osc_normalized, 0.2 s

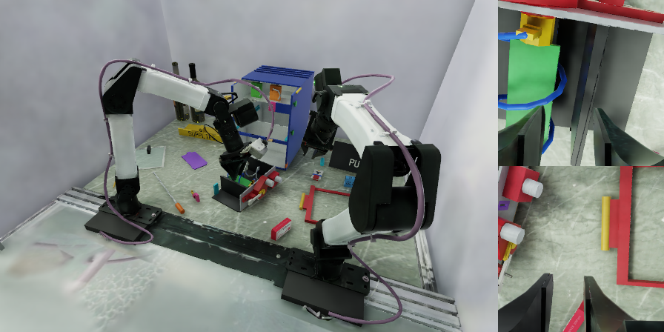R 229 -200 215, 61 21 -76, 5 -97 -22, 16. L 207 19 94, -8 -43 -90, -99 13 2, 29. Camera -447 -266 627, 77 29 -58, 35 -94 0

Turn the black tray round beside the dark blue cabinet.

[0.000, 0.000, 0.000, 0.000, 0.000, 0.000, 0.64, -0.014, -0.008, -0.002, -0.014, -0.002, -0.063, 0.31]
